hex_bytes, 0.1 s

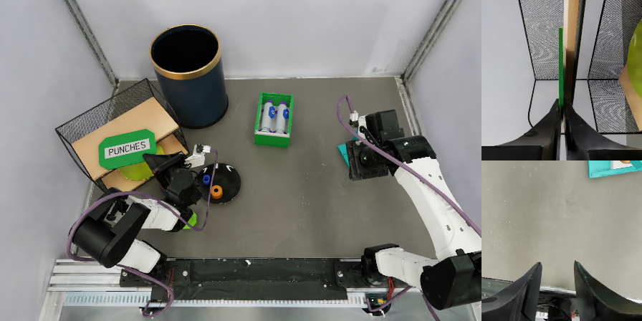R 297 787 392, -7 90 42, 99 0 16, 37. L -289 787 455, -57 -1 82, 0 100 1, 4. Camera 965, -3 87 48, 100 3 0

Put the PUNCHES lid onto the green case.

80080080080080080093186D6EC7E384586F78CFFF
